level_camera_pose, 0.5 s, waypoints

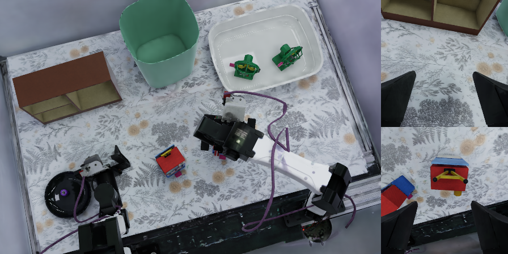R 101 1190 237, 2 91 41, 100 2 -9, 91. L -283 1315 222, -33 19 92, 91 -18 36, 92. Camera 1387, 0 97 23, 100 0 0
R525798309502591541600502491091 L429829305467519592591482536092

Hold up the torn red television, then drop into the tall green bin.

R526805312506593537599499485091
